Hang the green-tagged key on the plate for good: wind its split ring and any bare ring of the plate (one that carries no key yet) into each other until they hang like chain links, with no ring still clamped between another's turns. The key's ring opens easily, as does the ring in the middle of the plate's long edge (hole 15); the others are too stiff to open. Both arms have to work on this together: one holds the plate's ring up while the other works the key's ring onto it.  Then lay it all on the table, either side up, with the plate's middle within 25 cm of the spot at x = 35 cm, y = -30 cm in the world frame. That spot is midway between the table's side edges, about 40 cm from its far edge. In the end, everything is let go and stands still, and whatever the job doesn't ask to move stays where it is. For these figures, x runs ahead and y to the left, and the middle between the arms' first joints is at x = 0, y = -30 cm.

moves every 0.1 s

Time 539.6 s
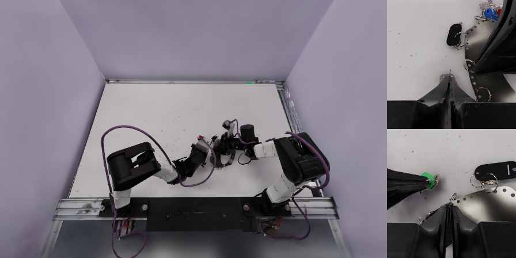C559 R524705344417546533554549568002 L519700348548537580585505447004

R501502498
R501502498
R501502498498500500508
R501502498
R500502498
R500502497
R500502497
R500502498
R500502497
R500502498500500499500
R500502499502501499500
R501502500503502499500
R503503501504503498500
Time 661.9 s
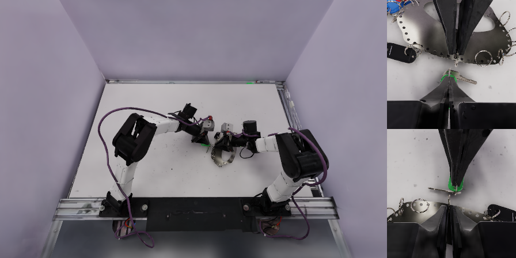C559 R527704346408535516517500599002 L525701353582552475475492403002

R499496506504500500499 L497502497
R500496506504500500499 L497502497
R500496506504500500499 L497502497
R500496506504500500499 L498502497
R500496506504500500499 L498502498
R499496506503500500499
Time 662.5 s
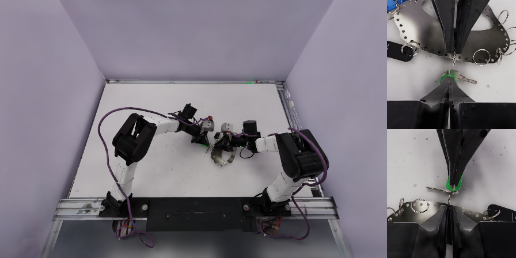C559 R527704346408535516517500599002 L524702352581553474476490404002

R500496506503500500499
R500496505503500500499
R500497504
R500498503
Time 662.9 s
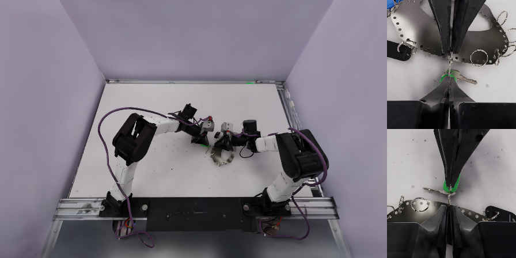C559 R527703347408535516517499599002 L524702352581553474476490404002

R500499502
hold
hold
hold
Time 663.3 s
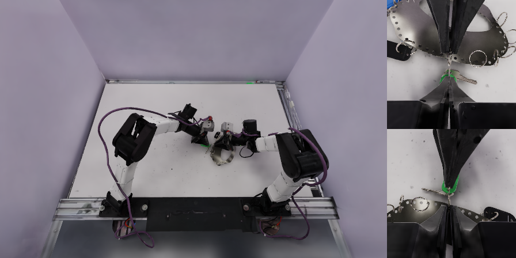C559 R527703347408534516516498599002 L524702352581553474476490404002

hold
L501500500
hold
hold
hold
hold
hold
hold
hold
hold
L501499501
hold
hold
hold
hold
hold
hold
hold
hold
L501498501
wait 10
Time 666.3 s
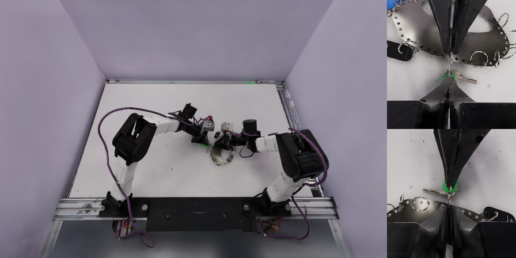C559 R527703348408535517517497599002 L524701352581553475476490403002

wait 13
L500500499499499501498
L500500498498499501499
hold
hold
hold
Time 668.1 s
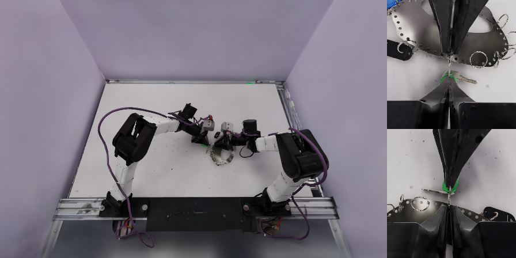C559 R527703348408535517517497599002 L524701352581553474477489403002

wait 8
L500500500501501500498
hold
hold
hold
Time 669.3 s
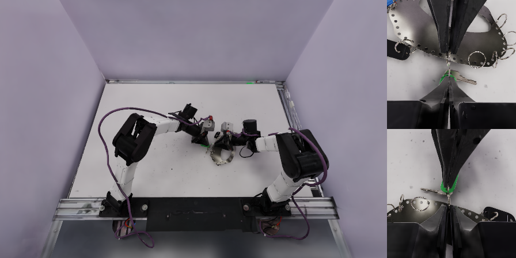C559 R527703348408535517517497599002 L524702352580553474477488403002

hold
hold
hold
hold
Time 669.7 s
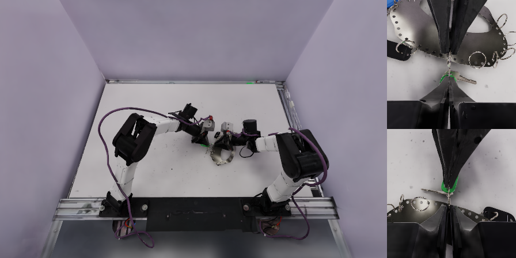C559 R527703348408535517517497599002 L524701352580553474476489403002

hold
hold
L501500501501500499498
L501500501502501499498
hold
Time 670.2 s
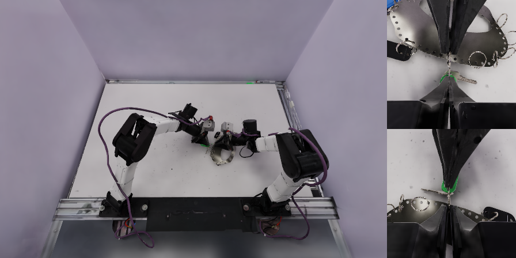C559 R527703348408535517517497599002 L524701352580553474476490404002

hold
hold
hold
L501500501502501499498
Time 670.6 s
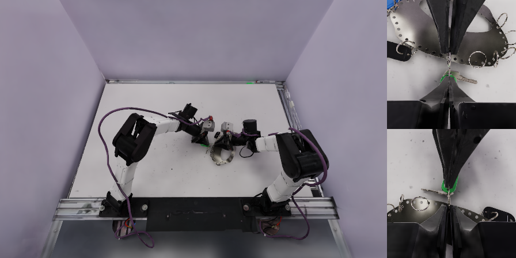C559 R527703348408535517517497599002 L524702352580553474475490404002

hold
hold
hold
hold
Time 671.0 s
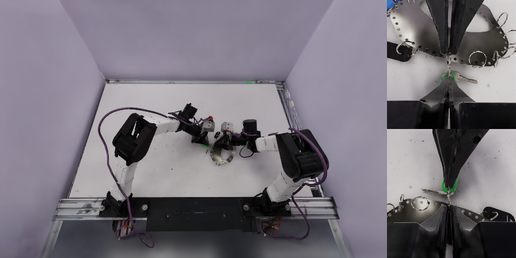C559 R527703348408535517517497599002 L524702352580554474475492404002

hold
R499500499
R498500498
R498500498
R498500498
R498500498
R498500497
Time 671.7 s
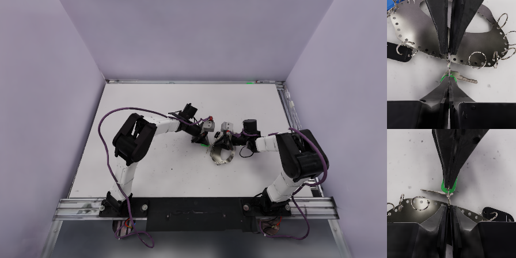C559 R527703348408535517517496598002 L524701352581553474475492404002

R498500497
R499500497
R498500497
R498501497
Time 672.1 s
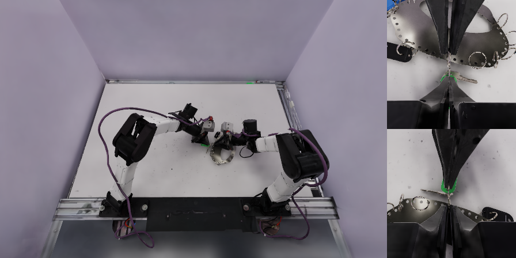C559 R527703348408535518517496598002 L524701352581553474475492404002

R499501497
R499501498
R499501498
R499501498
R499501498
R499501498
R499500498 L500501501
R499500498
R499501498
R499501498
R499500498
R499500498
R499501498
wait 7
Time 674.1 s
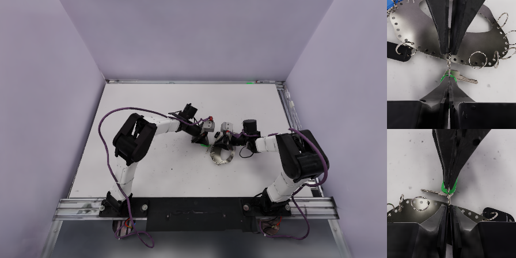C559 R526703348408535518517496598002 L524702352580554474475492404002

hold
L500498502
L500498502
L501498502
L501498501
L501498501
L501499501
L501498501
L501498501
L501498501
L501498501
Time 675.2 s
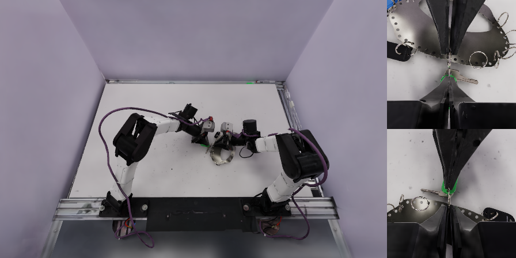C559 R526703348408535517517496598002 L524702352580554474474491404002

L501498501
L501498501
L501498501
L501498501
L501498502
L501498502
L501499501
L501499501
hold
L501499502
L501499501
L501499501
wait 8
L501499502
L501499502
L501499502
L501499501
L501499501
L501499501
hold
hold
hold
hold
hold
hold
hold
L501499501
L501499501
L501498501
L501499501
hold
hold
hold
hold
R498500500 L501498500
R498500500 L501498500
R498500499 L501498500
R498500499
R498500499 L501498501
L501498501
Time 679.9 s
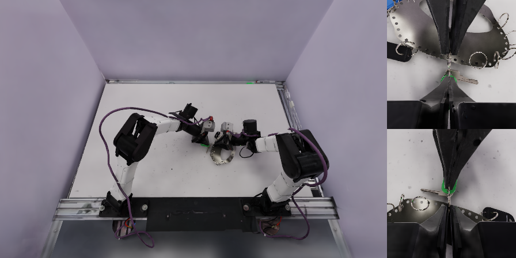C559 R527703348408535518518496598002 L525702352580554474474491404002

hold
hold
R498500499
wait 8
R498500499 L500498501
R497501499 L501498501
R498500499 L501498501
R498500499 L501498500
R498501499 L501498500
R498501499 L501498501
R498501499 L501498500
R498500499 L501498501
R498500499 L501498500
R498500499 L501498500
R498500499 L501498500
R498500499 L501498500
R498500499 L501498500
R498500499
R498500499
R498500499 L501498500
R498500499
R497501499 L501498500
R497501499 L501498500
R497501499 L502497500
R497501499 L502498500
R497501499 L501498500
R497501499 L501498500
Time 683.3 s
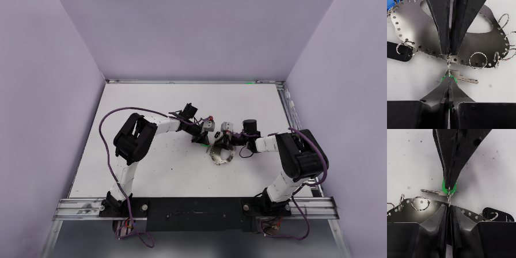C559 R526703348408535518518496598002 L524702353580554474474492404002

R497501499 L502497500
R497501499 L502498500
R497501499 L502498500
R497501499 L502497500
R497501499 L502497500
R497501498 L502497500
R497501499 L502498500
R497501498 L502498500
R497501498 L502498500
R497501498 L502498500
R497501498 L502498500
R497501499 L502497500
R497501499 L502497500
R497501499 L502497500
R497501498 L502497500
R497501498 L502497500
R497501498 L502497500
R497501499 L502497500
R497501498 L502497500
R497501498 L502497500
R497501498 L502497500
R497501498 L502497500
R497501498 L502497500
R497501498 L502497500
R497501498 L502497500
R497501498 L502497500
R497501498 L502497500
R497501498 L502497500
R496501498 L503497500
R496502498 L503497500
R496502498 L503497500
R496502498 L503497500
R496501498 L503497499
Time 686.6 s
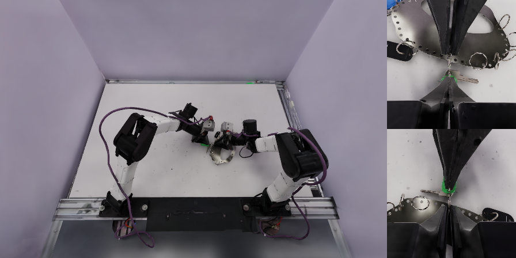C559 R526703349408534518518496598002 L524702353580554474475492404002

R496501498 L503496499
R496501498 L503496499
R496501498 L503496499
R496501498 L503496499
R496501498 L503496499
R496501498 L503496499
R496501498 L503496499
R496501498 L503496499
R496501498 L503496499
R496501498 L503497499
R496501498 L503496499
R496501498 L503496499
R496501498 L503496499
R496502498 L504496499
R496502498 L504496499
R496502498 L504496499
R496501498 L504495499
R496501498 L504495499
R496502497 L504495498
R496502497 L504495498
R496502497 L504496498
R496502497 L504496498
R496502497 L504495498
R496501498 L504496498
R496502497 L504496498
R496502497 L504496498
R496502497 L504495498
R496502497 L504496498
R496502497 L504496498
R496502497 L505495498
R495502497 L505495498
R495502497 L505495498
R495502498 L505495498
R495502497 L505495498
R496502497 L505495498
R496502497 L505494498
R496502497 L505495498
R495502497 L505495498
R496502497 L505495498
R496502497 L505495498
R496502497 L505495498
R496502497 L505495498
R496502497 L505495498
R496502497 L505495498
R496502497 L505495498
R496502497 L505495498
R495502497 L505494497
R495502497 L506494497
R495502497 L506494497
R495502497 L506494497
R495502497 L506494497
R495502497 L506494497
R495502497 L506494497
R495502497 L506494497
R495502497 L506494497
R495502497 L506494497
R495502497 L506494497
R495502497 L506494497
R495502497 L506494497
R495502497 L506494497
R495502497 L506494497
R495502497 L506494497
R495502497 L506494497
R496502497 L505494498
R496502498 L504495498
R496502498 L504495498
R496502498 L504495498
R496502498 L504495498
R496502498 L504495498
R496502498 L504495498
R496502498 L504495498
R496502498 L504495498
R496502498 L504495498
R496502498 L504495498
R496502497 L504495498
R496502498 L504495498
R496502498 L504495498
R496502497 L504495498
R496502497 L504495498
R496502498 L504495498
R497501498 L504496498
R497501498 L503496499
R497501498 L503496499
R497501498 L503496499
R497500499 L503496499
R497500499 L503496499
R497500499 L503496499
R497501499 L503496499
R497500499 L503496499
R497500499 L503496499
R497500499 L503496499
R497501499 L503496498
R497501499 L503496498
R497500499 L503496499
R497500499 L503496499
R497500499 L503496499
R497500499 L503496499
R497500499 L502497499
R498500499 L501498499
R498500499 L501498499
R498500499 L501498499
R498500499 L502498499
R498500499 L502498499
R498500499 L501498499
R498500499 L502498499
R498500499 L502498499
R498500499 L501498499
R498500499 L501498499
R498500499 L502498499
R498500499 L501498499
R498500499 L502498499
R498500499 L502498499
R498500499 L502498499
R498500499 L501498499
R498500499 L501498499
R498500499
R498500499
R498500499
R498500499
R498500499 L501498500
R498500499 L501498500
R498500499 L501498500
R498500499 L501498500
R498500499 L501498500
R498500499 L501498500
R498500499
R498500499 L501498499
R498500499 L501498500
R498500499 L501498499
R498500499
R498500499
R498500499 L500498500
R498500498 L500499500
R498500498
R498500498
R498500498
R498500498
R498500498
R498500498
R498500498
R498500498
R498500498
R498500498
R498500498
R498500498
R498500498
R498500498
R498500498
R498500498
R499500498 L499499500
R499500498 L499499500
R499500498
R498500498
R498500498
R499500498
R499500498
R498500498
R498500498
R498500498
R499500498
R499500498
R498500498
R498500498
R498500498
R499500498
R499500498 L500500498
R498500498 L500500497
R498500498 L500500497
R499500498 L500500498
R499500498 L499500498
R499500498 L499500498
R499500498 L499500498
R499500498 L500500498
R499500498 L500500498
R499500498 L500500497
R499500498 L500500498
R499500498 L499500498
R499500498 L499500498
R499500498 L500500498
R499500498 L500500497
R499500498 L500501497
R499500498 L499501497
R499500498 L499501497
R499500498 L499501497
R499500498 L499501497
R499500498 L499501497
R499500498 L499501497
R499500498 L499501496
R499500498 L499501497
R499500498 L499501497
R499500498 L499501497
R499500498 L499501497
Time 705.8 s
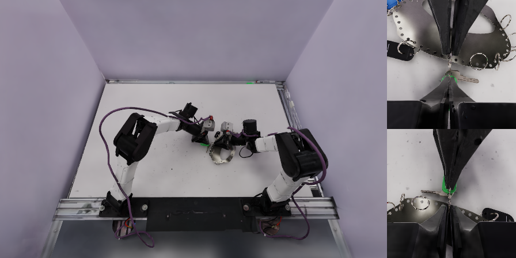C559 R526703349408534518518496598002 L524702353580554475475492404002

R499500498 L499501496
R498500498 L499501497
R499500498 L499501496
R499500498 L499501496498501500499
R499500498 L498502496
R499500498 L498502496
R499500498 L498502496
R499500498 L499502495
R499500498 L499502495
R499500498 L499502495
R499500498 L498502496
R499500498 L498502496
R499500498 L499502495
R499500498 L499502495
R499500498 L499502495
R499500498 L498502496
R498500498 L498502495
R499500498 L498502495
R499500498 L498502495
R499500498 L498503494
R499500498 L498503494
R499500498 L498503494
R499500498 L498503494
R499500498 L498503495
R499500498 L498503495
R499500498 L498503495
R499500498 L498503495
R499500498 L498503495
L498502496
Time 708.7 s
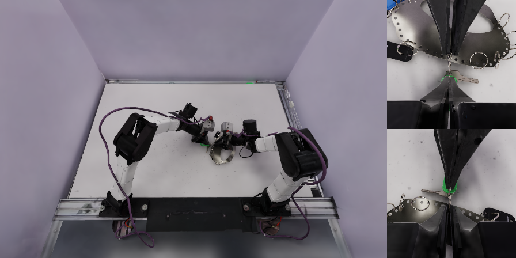C559 R526703348408534517518497598002 L524702353580553474474492404002

L498502497
L498502499
R500499502
R500498503
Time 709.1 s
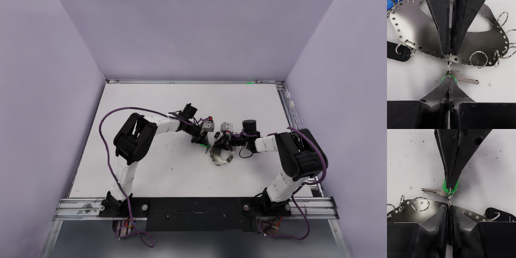C559 R526703348408534517517498599002 L524702352580553473473491404002

R500498503
R500498503
R500498503
R500498502
R500498502
R500498502
R500498502
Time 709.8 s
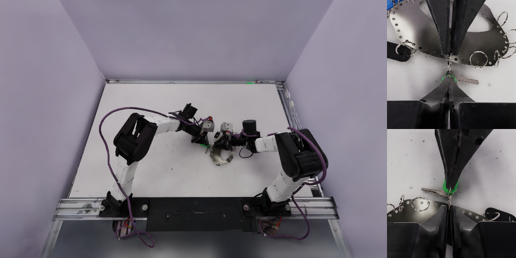C559 R526703347408535517517497599002 L524702352580553473473491404002

R500498502
R500499502
R500499502
hold
hold
hold
hold
hold
hold
hold
hold
R501499502 L499501500
R501499502
R501499501
R501499501
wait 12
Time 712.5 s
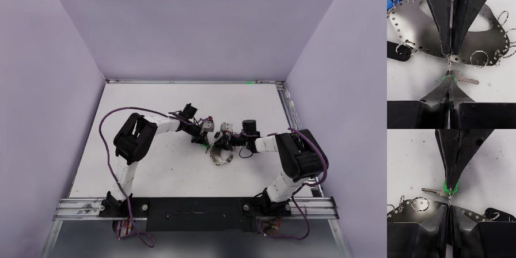C559 R526703347408535517517497599002 L524702352580553473473491404002

hold
hold
R502500505 L498501496497499502499
R503500506 L497502495496499503499
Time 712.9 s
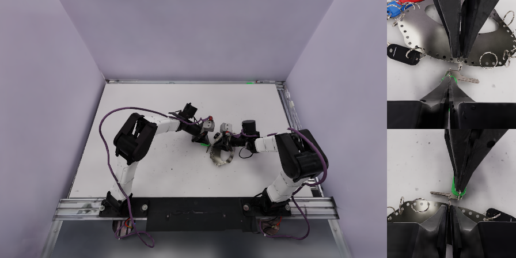C559 R525703346407534514515499599002 L525702353581553475473494404002

R503500506 L496502495496499503499
R503500506 L496502495497499502499
R503500506 L497502496497500502499
R503500506 L498501496497500502499
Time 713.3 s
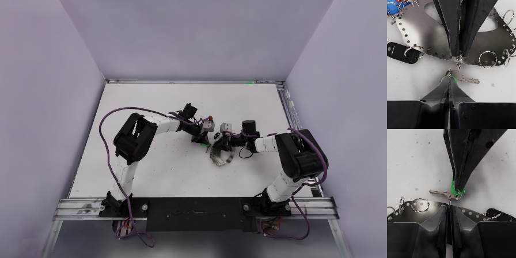C559 R525703346407534514515499599002 L524702353580553474474493404002

R502500505 L498501496
R502500504 L499500498
R502500504
R502500504
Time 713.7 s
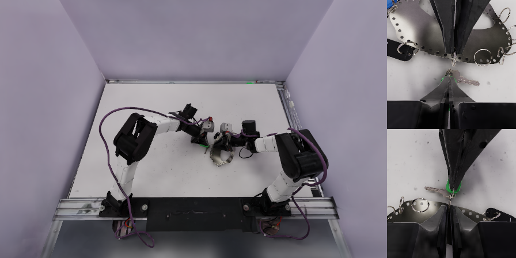C559 R525703346407535515515499599002 L523703352580554473474490404002

R501500503 L500498501
R501499502 L501499501
R501499502 L501498501
L501498501
L501499502
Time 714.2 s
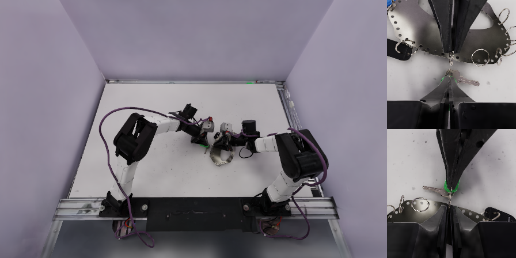C559 R526703347408535516516498599002 L523703352580554473474490404002

L501498502
L501498501
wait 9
R500501499 L501500500
R500502499499499500499 L501500499
R500502499
R500502499
R500503497
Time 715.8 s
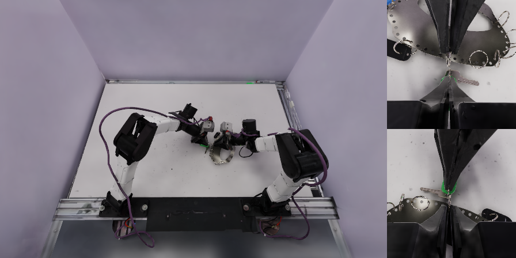C559 R526702348408534516516496599002 L524703352580554473474490404002

R500504496
R500504496
R500504496
R500504497
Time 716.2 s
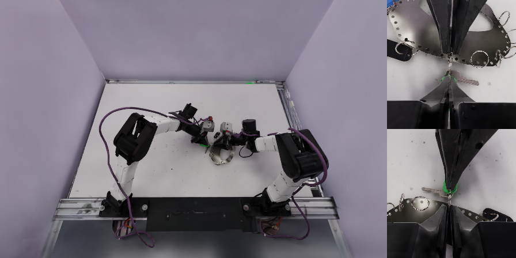C559 R526703348408535516516496599002 L524702352580554473474491404002

R500503497
R500503497
R500503498
R500502498
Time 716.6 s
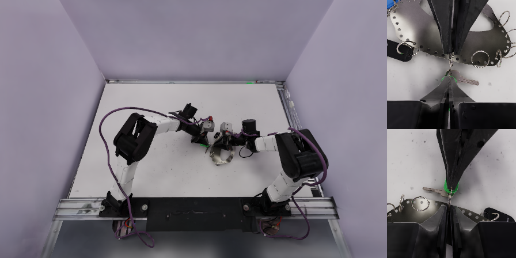C559 R526703347408535516516497599002 L524702352580554473474491404002

R500501498
hold
hold
hold
L499501499
L499501499
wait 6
L500501499
L501501498
L501501498
